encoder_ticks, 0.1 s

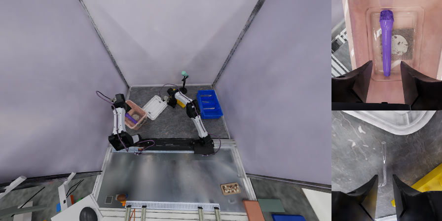R joints 32 143 126 -65 -7 -42, 413 -37 23, 4 20 -98, 97 -24 -1, 27. L joints 17 70 67 -57 -19 -28, 247 423 199, 35 45 -82, 78 -63 -1, 50. Camera -164 12 955, 49 4 -87, 1 -100 -4
2418,3679,3483,1311,1964,1567,27,2242,2845,2810,1397,1829,1724,50

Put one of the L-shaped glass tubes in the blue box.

2418,3679,3444,1357,1964,1561,28,2242,2845,2810,1397,1829,1724,50
